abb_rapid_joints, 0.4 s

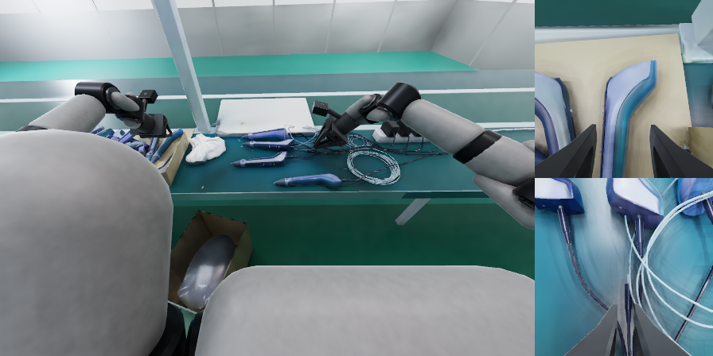R joints -39 46 -30 -109 14 42 -65, 562 -95 37, 13 61 -78, 98 -21 0, 12. L joints -41 60 -20 -82 65 54 -5, 619 438 54, 63 -2 -77, -3 -100 0, 38. Torso joints 440. Base. Camera 65 59 402, 69 2 -72, 1 -100 -2
T_ROB_R: MoveAbsJ [-39.2,46.2,-30.1,-109.1,14.3,41.8,-64.8], vmax, fine, tool0;
T_ROB_R: g_MoveTo 11.7;
T_ROB_L: MoveAbsJ [-41.1,60.1,-20.3,-81.9,65.2,53.9,-4.9], vmax, fine, tool0;
T_ROB_L: g_MoveTo 38.3;
Set_torso [440.0];
Set_base [0.0,0.0,0.0];

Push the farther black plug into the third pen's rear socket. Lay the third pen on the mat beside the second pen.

T_ROB_R: g_MoveTo 11.0;
T_ROB_L: MoveAbsJ [-41.1,59.2,-20.3,-80.5,63.6,53.4,-6.0], vmax, fine, tool0;
T_ROB_L: g_MoveTo 39.6;
